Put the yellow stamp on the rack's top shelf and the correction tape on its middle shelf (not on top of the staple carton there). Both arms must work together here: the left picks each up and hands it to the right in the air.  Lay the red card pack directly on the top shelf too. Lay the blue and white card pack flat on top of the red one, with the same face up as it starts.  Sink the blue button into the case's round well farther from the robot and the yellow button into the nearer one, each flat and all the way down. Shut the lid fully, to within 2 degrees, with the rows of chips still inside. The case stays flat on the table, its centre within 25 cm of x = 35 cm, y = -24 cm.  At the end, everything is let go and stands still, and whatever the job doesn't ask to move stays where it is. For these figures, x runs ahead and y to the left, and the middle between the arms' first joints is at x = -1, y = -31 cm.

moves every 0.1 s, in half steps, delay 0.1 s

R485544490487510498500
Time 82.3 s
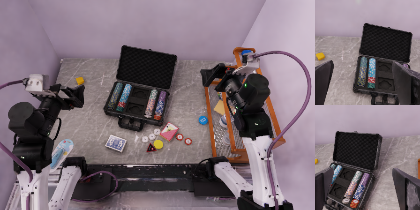C559 R555633370477507597593532520087 L427634351514496599597482485086

R471588479473520496500
R456634476460528494500
R464654482453542491500
R485650487452554488500
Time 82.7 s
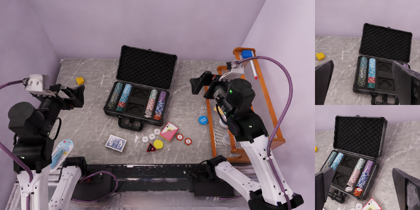C559 R545645366476520595593531518087 L427634351514496599597482485086

R490646486455560488500
R493634483458560490500
R490624476464558492500
R488618475466558493495
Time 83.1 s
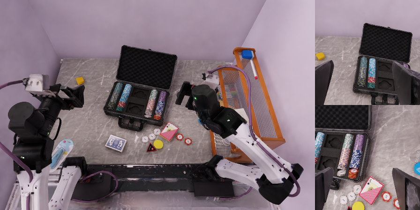C559 R536671363497547588597524491087 L427634351514496599597482485086

R484620471466554493495
R482616470466554493495
R478610469469552495500
R472606470471550496500
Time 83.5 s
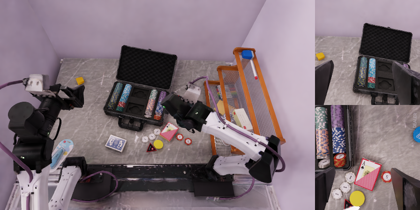C559 R531691359515564575594513470082 L427634351514496599597482485086

R470608469471546496500
R480608469472540495500
R487608466475532494500
R493590475486522500500
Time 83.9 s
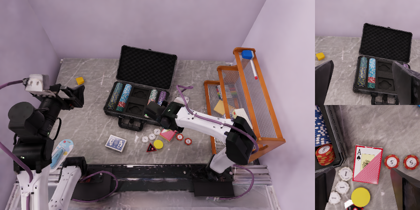C559 R525710356532574559587502451081 L427634351514496599597482485086

R494578484495514504500
R499548492500508503500
R497524498502506504500
R497506500
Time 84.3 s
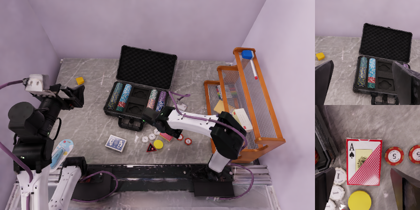C559 R524722353535578553583500445081 L427634351514496599597482485086

hold
R505500496
R508500496
R509500494
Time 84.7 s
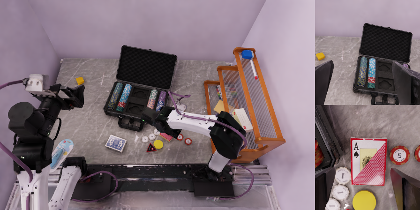C559 R523722354534578553583503444081 L427634351514496599597482485086

R509500494499500494500
R511500495500500493500
R510500497499500494500
R508500499
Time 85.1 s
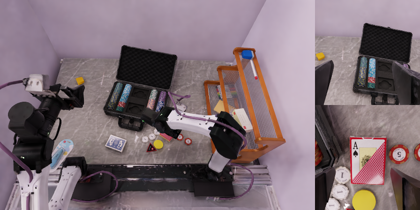C559 R523722353534578553582502443081 L427634351514496599597482485086

R506498502
R503498502
R502498504
R502498504
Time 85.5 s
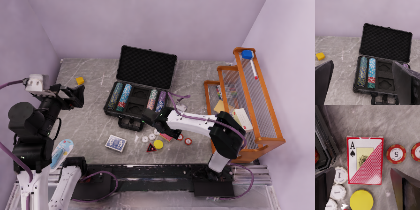C559 R524722353535578552582500443081 L427634351514496599597482485086

R502498504
R502498504
hold
R504518501500500497500
R508534499499500494500
R508544496
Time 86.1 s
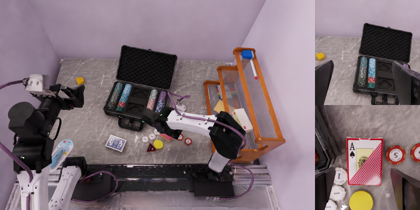C559 R525724352537577552582499443081 L427634351514496599597482485086

R502544501501502498500
R494534505
R487528508504502508500
R487524508504502508500
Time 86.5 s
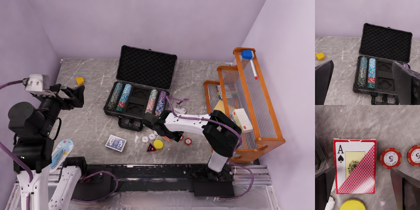C559 R527729351540577550582495443081 L427634351514496599597482485086

R484522508504502508500
R483520510504502508500
R481522509505502511500
R481526509503502510500
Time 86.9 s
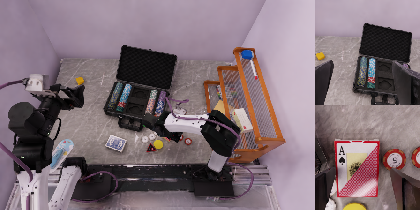C559 R527731352539576552582496443081 L427634351514496599597482485086

R485524507501502508500
R488518504500502507500
R486506502501502508500
R486504502501502508500
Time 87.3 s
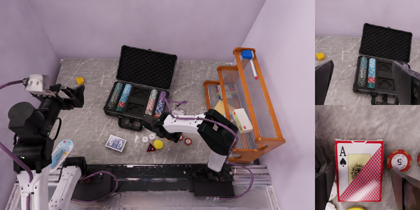C559 R526734353539576552582497443081 L427634351514496599597482485086

R489504502501502508500
R489504502500502507500
R490504500501502506500
R493502500
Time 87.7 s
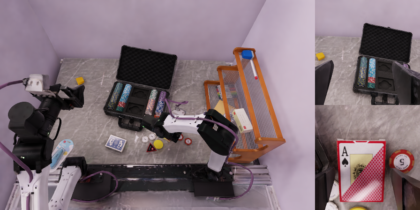C559 R525734353538576553582499443081 L427634351514496599597482485086

R494502498
hold
hold
hold
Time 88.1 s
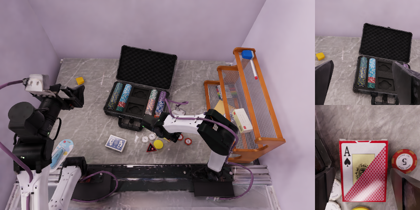C559 R525734353537576553582501442081 L427634351514496599597482485086

R500502497497498500473
R500500497497498500473
R501500498497498500480
R498500499498498499489
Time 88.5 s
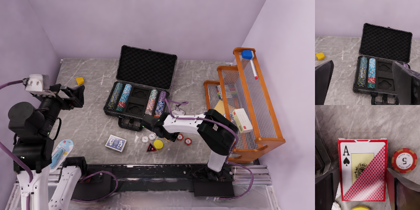C559 R524734353537577553582501442065 L427634351514496599597482485086

R498500499500498500489
R498500499500498500489
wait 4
R496456502500500503490
R492412504501500506490
R500376503502496504490
R509346509507492505490
R549348503506480499490
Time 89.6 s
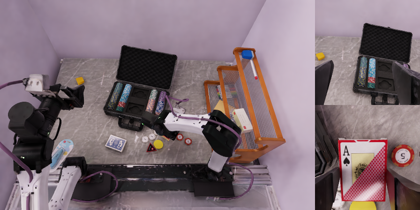C559 R523726353534578553582503443065 L427634351514496599597482485086

R586362497503470490490
R604362502502462487490
R604360505505456486490
R601364506505450486490
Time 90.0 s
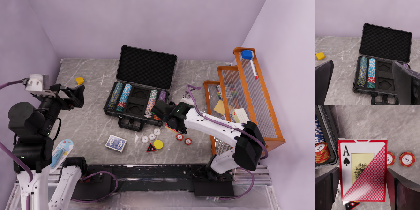C559 R533702354523577560589508455065 L427634351514496599597482485086

R597366505503446485490
R591362506505444486490
R586356507506442487490
R583358504506438487490
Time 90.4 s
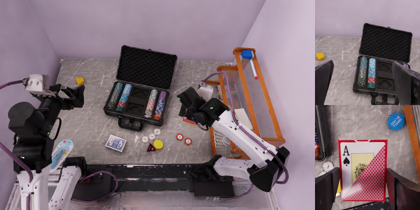C559 R549684355513575564597505475065 L427634351514496599597482485086

R579362502505436489490
R577374505503438490490
R573384508500440490490
R574402506500454493490
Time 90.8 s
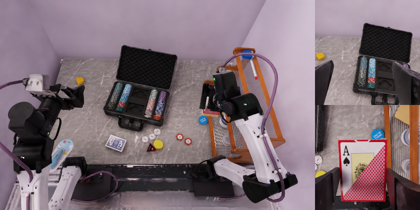C559 R563667356504575566600502491065 L427634351514496599597482485086

R579416502501466496490
R593438497501492498490
R605450493502514501490
R615460493504534501490
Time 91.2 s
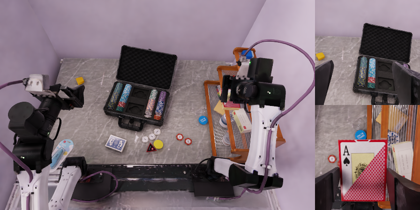C559 R580658357503577563600500495065 L427634351514496599597482485086

R624466495506548499490
R622474501506548499490
R618476503507546497490
R600480504511530495490
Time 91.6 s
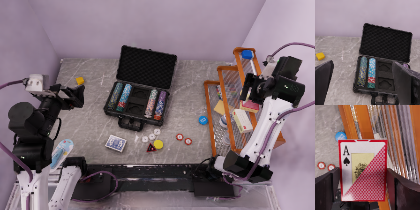C559 R600657355517580558595501470065 L427634351514496599597482485086

R585484501512516494490
R553478505514504490490
R528474515516496492490
R513474524516494492490
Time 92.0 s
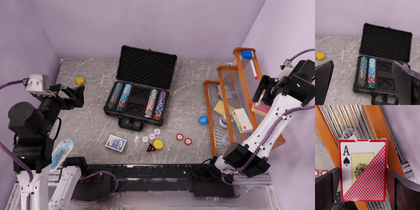C559 R612658352524581553591500458065 L427634351514496599597482485086

R507474525515494493490
R508474523515496493490
R508476523515496493490
R509476521513498495490
